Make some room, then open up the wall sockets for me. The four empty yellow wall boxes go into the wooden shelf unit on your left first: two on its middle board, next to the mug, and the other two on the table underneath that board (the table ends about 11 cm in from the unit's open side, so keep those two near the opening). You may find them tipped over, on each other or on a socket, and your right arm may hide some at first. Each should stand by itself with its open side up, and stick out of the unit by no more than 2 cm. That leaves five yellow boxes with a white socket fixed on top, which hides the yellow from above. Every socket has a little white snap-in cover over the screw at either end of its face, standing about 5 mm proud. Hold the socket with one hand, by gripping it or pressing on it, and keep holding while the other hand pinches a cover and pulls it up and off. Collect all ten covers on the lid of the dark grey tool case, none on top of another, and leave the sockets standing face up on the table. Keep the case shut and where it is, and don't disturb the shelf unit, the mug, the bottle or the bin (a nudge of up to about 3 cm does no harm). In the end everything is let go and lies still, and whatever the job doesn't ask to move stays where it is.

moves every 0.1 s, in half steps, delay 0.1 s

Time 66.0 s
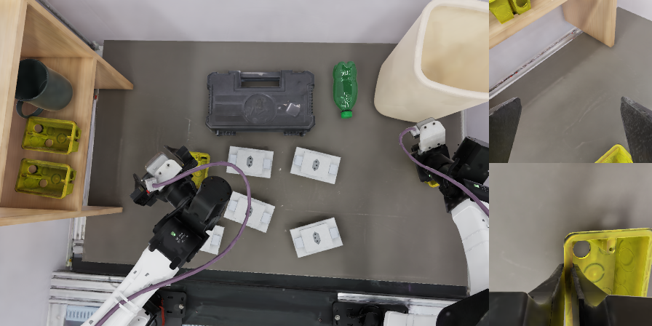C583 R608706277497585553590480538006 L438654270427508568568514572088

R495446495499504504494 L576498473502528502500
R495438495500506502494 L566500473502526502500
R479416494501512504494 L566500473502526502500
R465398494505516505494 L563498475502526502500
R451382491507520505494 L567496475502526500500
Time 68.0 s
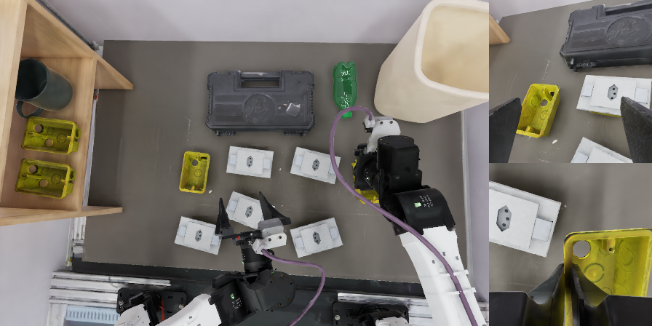C583 R555680269495588548600505502006 L491661250483509598594531514088

R424456527505536505494 L600500473496538499500
R424456527505534505494 L602496473496538497500
R426452529507534505494 L601496471496538497500
R426450526507534507494 L600498473496538497500
R429450520507534505494 L600498475496538497500
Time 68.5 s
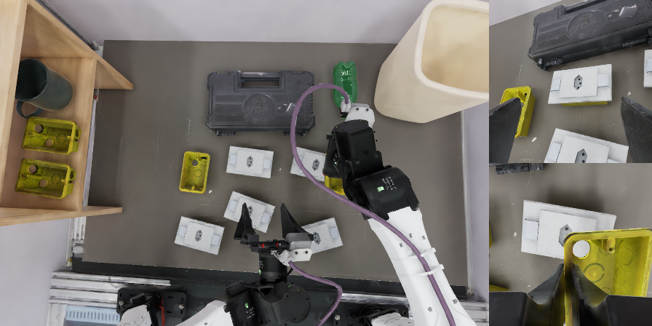C583 R539677274496588547599510490006 L503663246497512599594535498088

R437452513507532505494 L593498478496536497500
R452456508506528503494 L583496480497532495500
R469460492506524501494 L573494489499528496500
R481462482506522499494 L565492497499526494500
R488464474509518497494 L560492503499524494500
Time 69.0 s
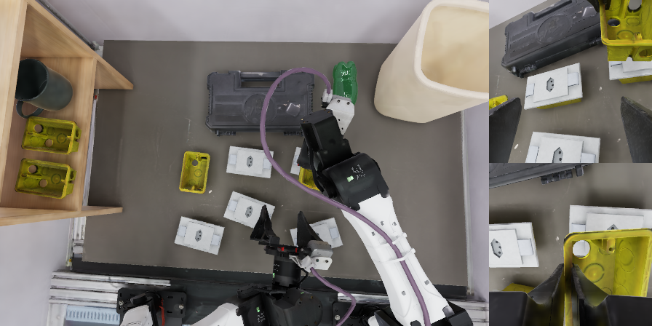C583 R526674277497589545596514477006 L514665244511515598591538484088

R488460476511516498494 L554490504499522494500
R491456482513514498494 L551488501499522492500
R495456483513514498494 L546486504501520492500
R499454484513512498494 L544488506501518492500
R497452483513512498494 L541488507501516492500
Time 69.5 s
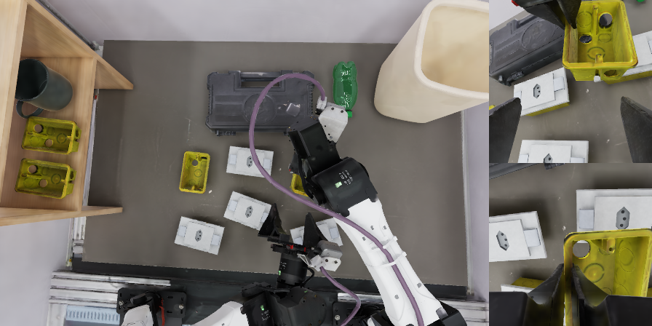C583 R523674274499590544595515473006 L518666244517517597589539477088

R497450483514510499494 L541488507502516490500
R500450486514510499494 L538484505502514490500
R503448492514508499494 L532482502502512488500
R509448494515508497494 L530480501502510490500
R511448496517506497494 L528482501502510490500
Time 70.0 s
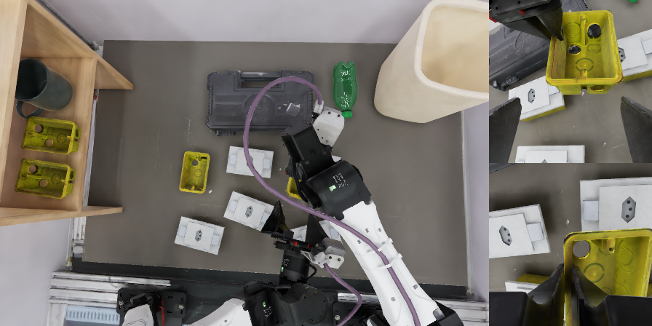C583 R521674272499591542594514471006 L520667245520518596588539474088

R511448498517506497494 L528482501502510490500
R508448499516506499494 L524484500502510490500
R508450499516506499494 L522486500501508492500
R506456499514504500494 L516488501501506492500
R506472501508502499494 L510492500
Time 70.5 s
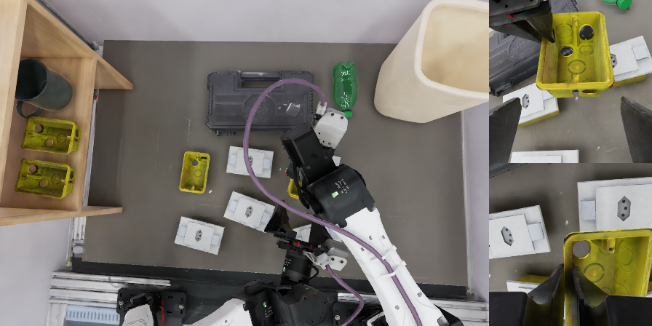C583 R522670271501589546594515469006 L523665245524517596589536472088

R502492502 L504498501
R499508504
R498512502
R498514502 L496504499
R497514504 L496504499
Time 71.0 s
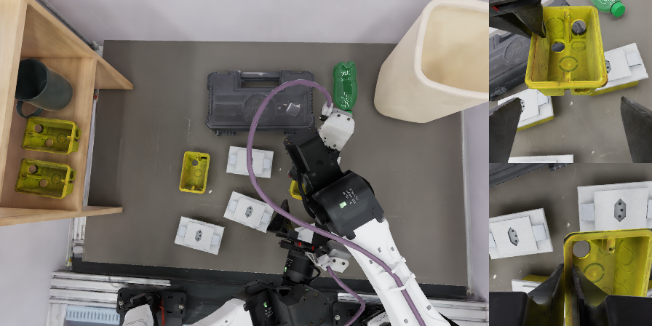C583 R523666271502587550594516469006 L524664245526516595589534470088

R498514502 L496504499
R498512502 L496504499
R498512502 L496504499
R498510502 L496504499
R498504502 L496504499
L496504499
L496504499
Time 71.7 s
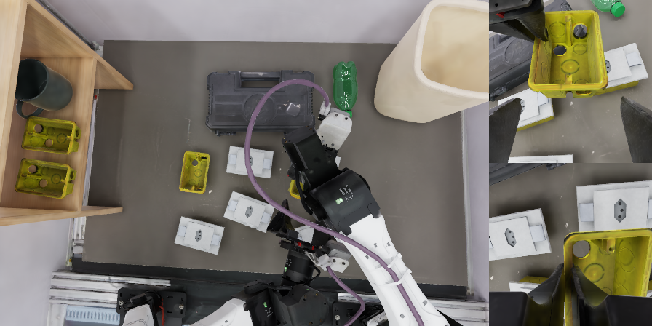C583 R522668271502587549594515469006 L524664245526516595589534470088

L496504499
L496504499
L496504499
L496504499
L501508516500496502500
L505510531
L506512534
L512502535
L521486528
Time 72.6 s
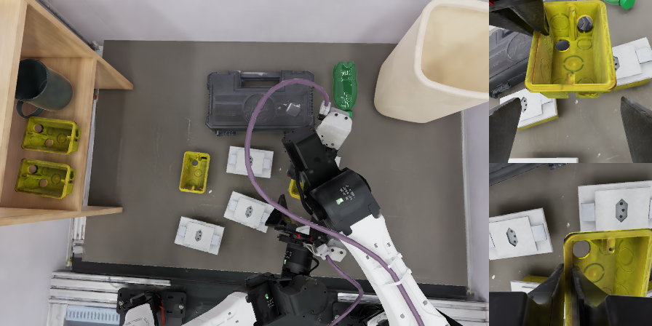C583 R522668271502587549594515469006 L522669249522518596589537473088

L526476525503504492500
L525476519503504492500
L523480518503506492500
L523480518506508491500
L523478520506510489500
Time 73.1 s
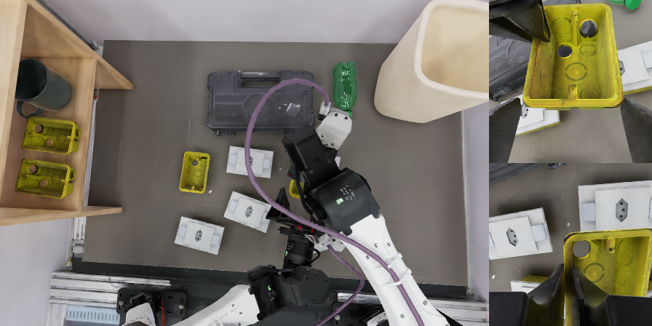C583 R522668271502587549594515469006 L523669253521518596589538473088

L522476522506510489500
L521480518506510491500
L518484511505508493500
L517486505503506492500
L516488503503506494500
